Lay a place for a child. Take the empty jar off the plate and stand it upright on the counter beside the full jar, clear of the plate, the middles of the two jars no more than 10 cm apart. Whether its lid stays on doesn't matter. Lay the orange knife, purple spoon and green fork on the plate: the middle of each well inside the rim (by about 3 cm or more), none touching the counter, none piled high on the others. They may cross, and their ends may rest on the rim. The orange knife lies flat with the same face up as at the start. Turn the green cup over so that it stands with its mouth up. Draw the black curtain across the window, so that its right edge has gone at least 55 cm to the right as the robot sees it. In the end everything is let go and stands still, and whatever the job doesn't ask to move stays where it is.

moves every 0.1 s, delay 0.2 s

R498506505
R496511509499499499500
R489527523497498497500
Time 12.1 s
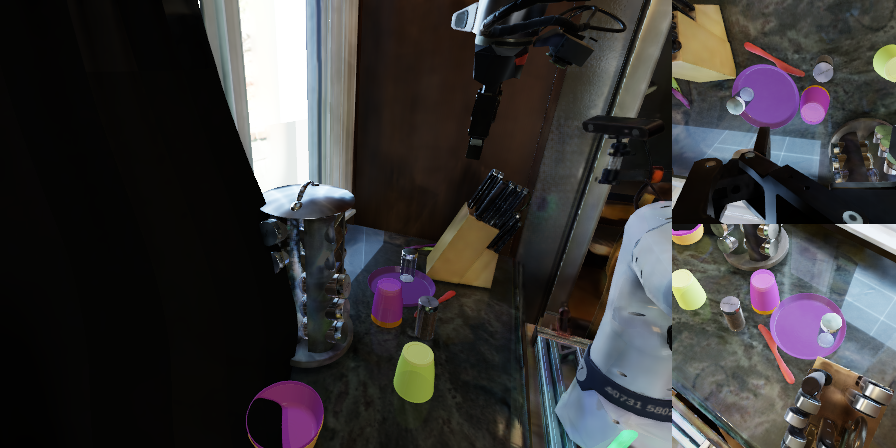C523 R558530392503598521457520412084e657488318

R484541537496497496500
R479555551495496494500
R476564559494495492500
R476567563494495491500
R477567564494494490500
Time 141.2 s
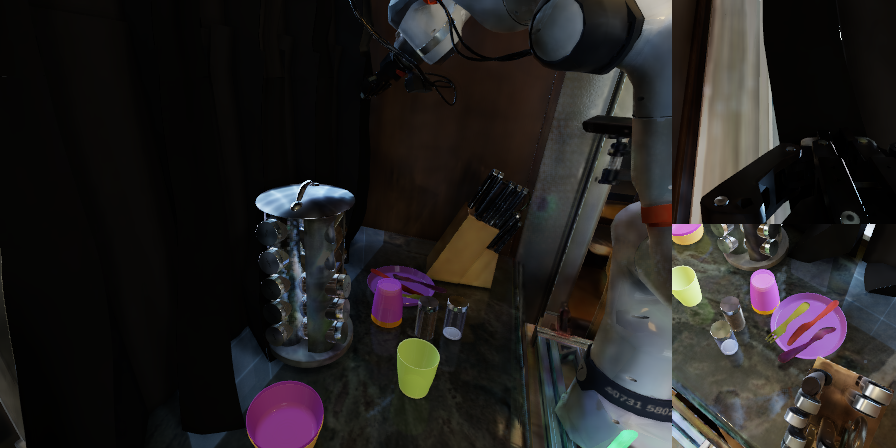C523 R516515514439567542441497419006e586481372

R497504535501501496493
R492504524501500496493
R487504515501500497493
R484504508501499497493
R483504505
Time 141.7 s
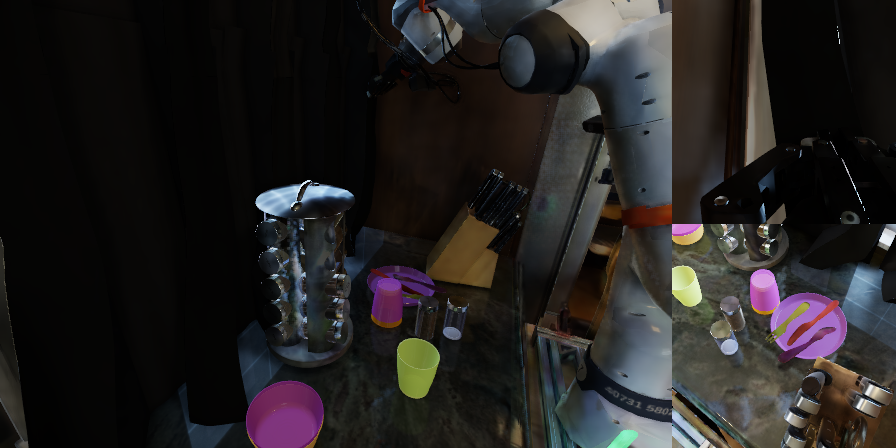C523 R522515525441567544439498421006e582486380

R483503504
R483503504
R485503505
R489502505
R494500504
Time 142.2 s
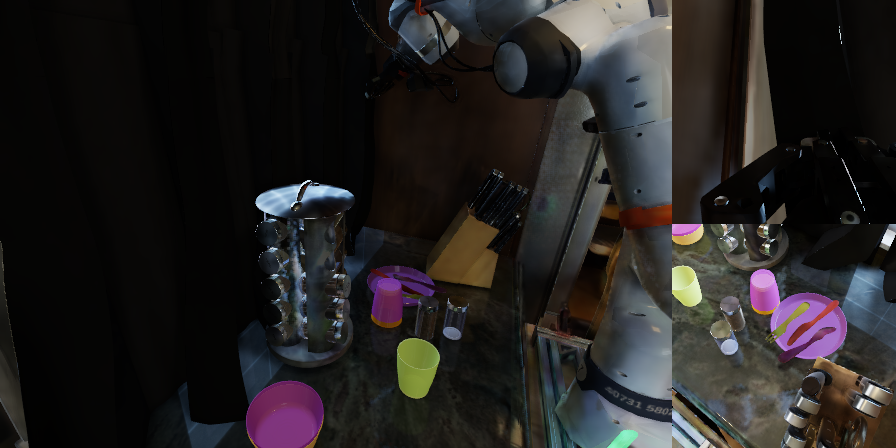C523 R520516526441568543440499420006e581488381

R498498502
R502497500
R503496498
R503497498
R502498497
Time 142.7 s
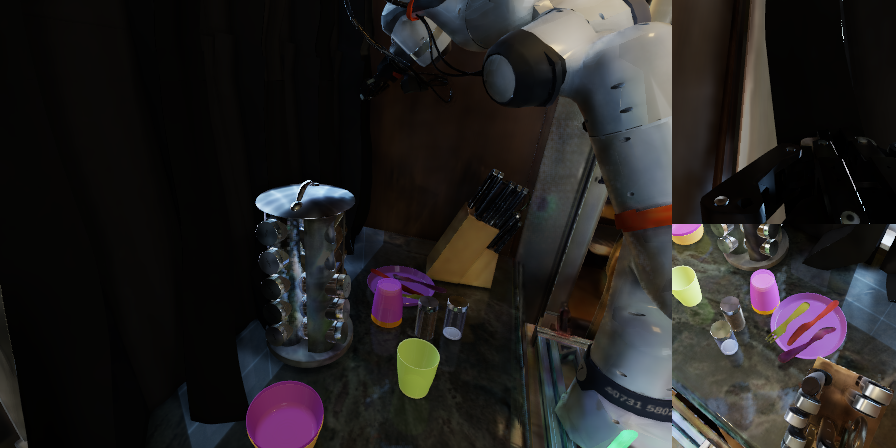C523 R517517528442569544440501420006e579490383

R500499496
R500500496
R500500496
R500500496
R500500496
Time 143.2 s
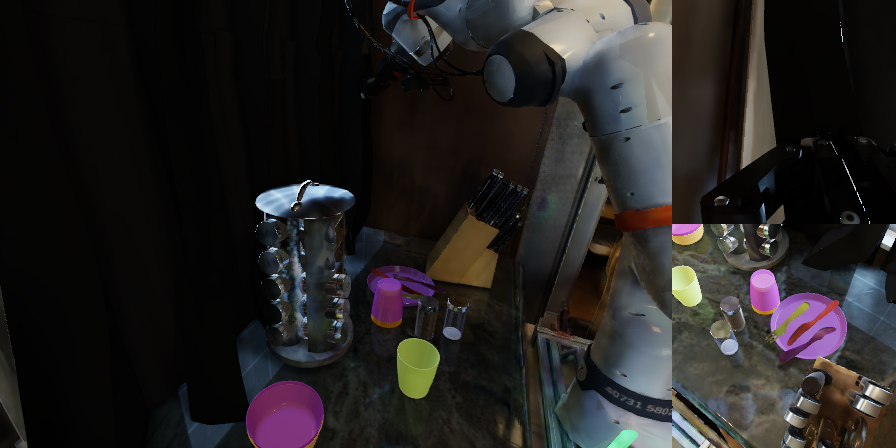C523 R517516528442569544440500420006e579490383

R500500496500500501540
R500500496500500500540
R500500496500500500540
R500500497500499500540
R500500497500499500540
R500500498500499500531
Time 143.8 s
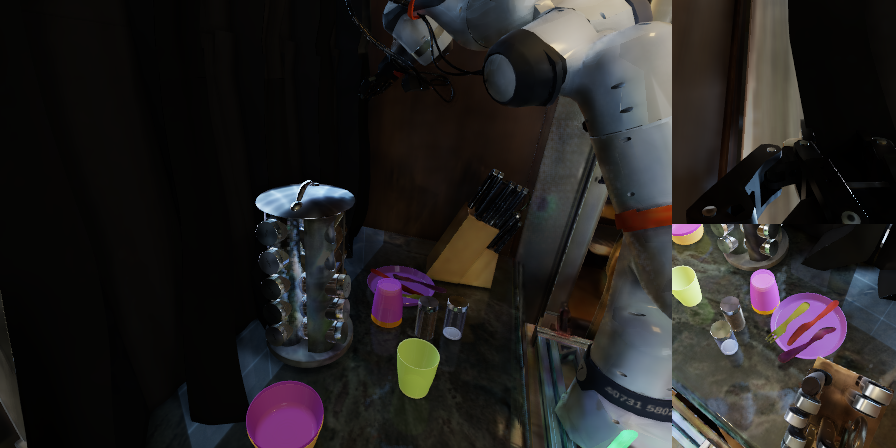C523 R517516528442569544439500421033e579490383

R499501498501499500520
R499501499501499500509
hold
hold
hold
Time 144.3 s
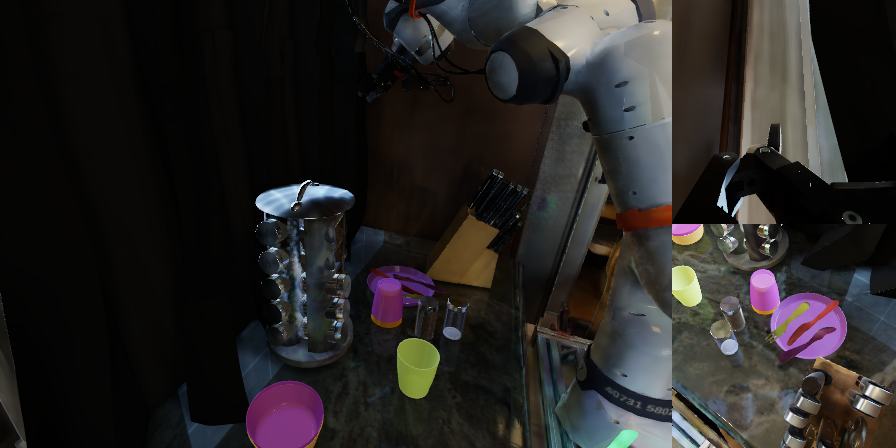C523 R518516527442568544439499421070e579489382

hold
hold
hold
hold
R505498496
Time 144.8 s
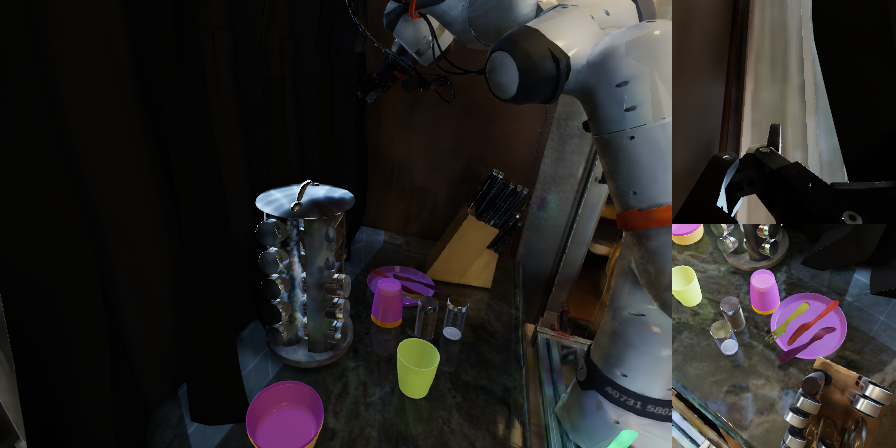C523 R518516527442568544440500420070e579489382

R511496492
R524491481
R535488472
R544485464
R548484459
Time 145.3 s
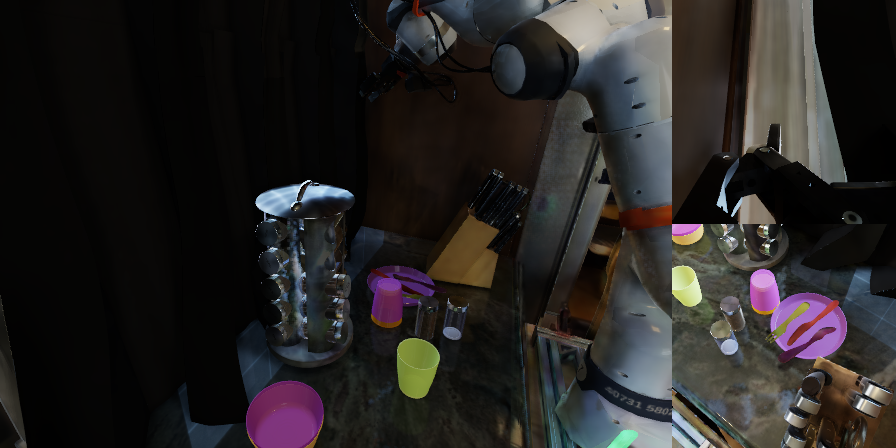C523 R520515526442568545440501420070e582487380

R540488463
R531492468
R518496479
R510499489
R505499497
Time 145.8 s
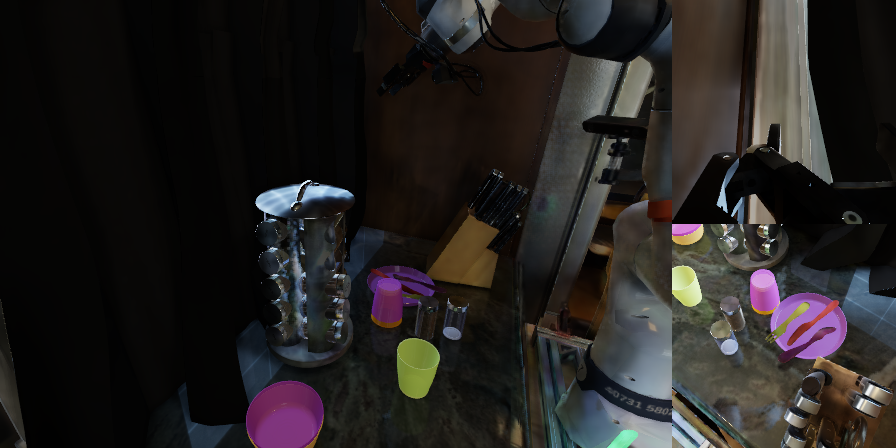C523 R534510515441568544440500420070e595477369

R504499502
R504498503500502497500
R505496504501502497500
R505496504
R503495503
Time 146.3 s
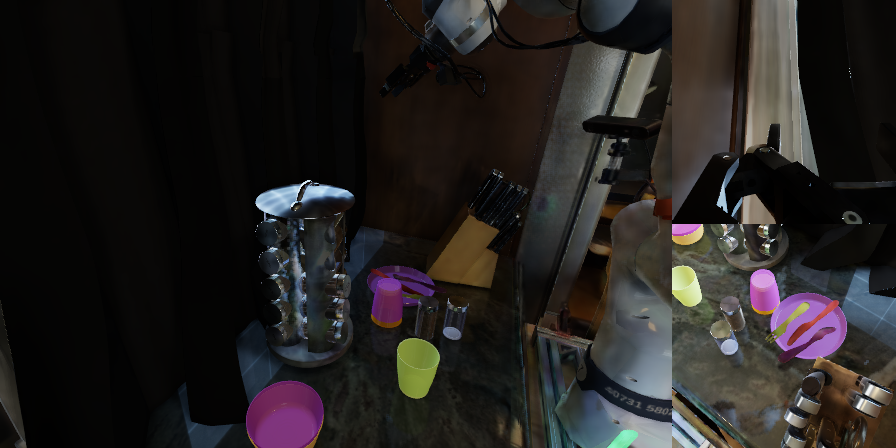C523 R535511512440568543441499419070e599476367

R501496502
R500496501
R499498501
hold
hold
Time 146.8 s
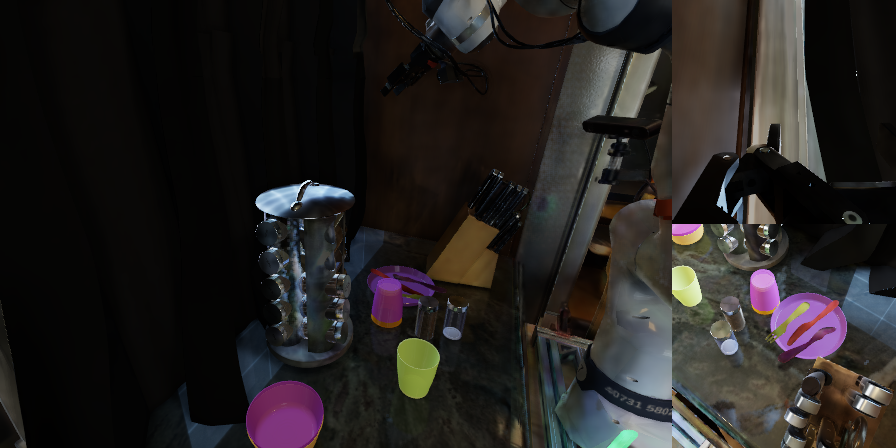C523 R536510513442568545440501420070e599476367

hold
hold
hold
hold
hold
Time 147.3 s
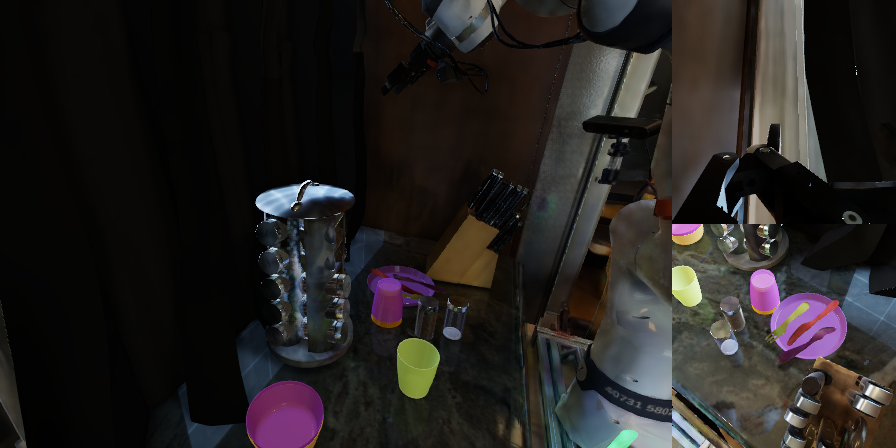C523 R536509513442568545439500420070e599476367

hold
hold
hold
hold
hold
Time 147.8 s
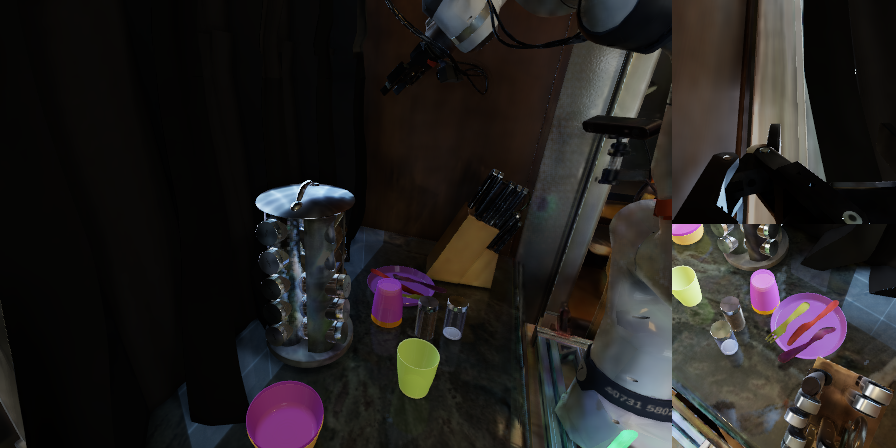C523 R536509513442568544440500420070e599476367

hold
hold
hold
hold
hold
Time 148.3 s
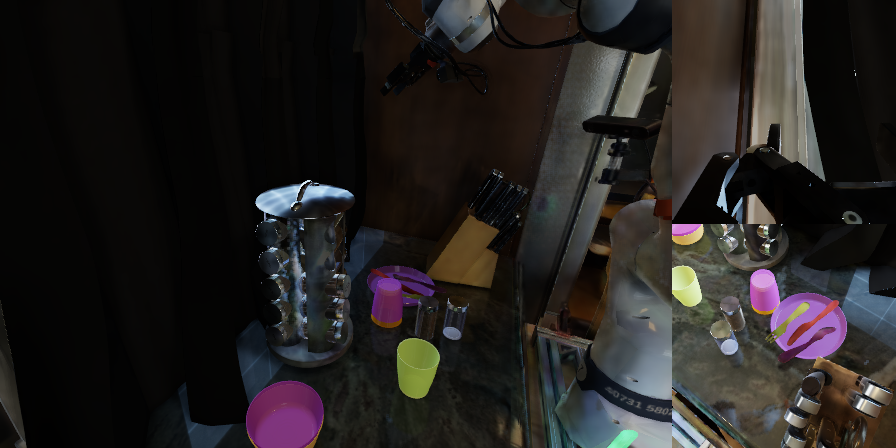C523 R536510513442568544440500420070e599476367

done
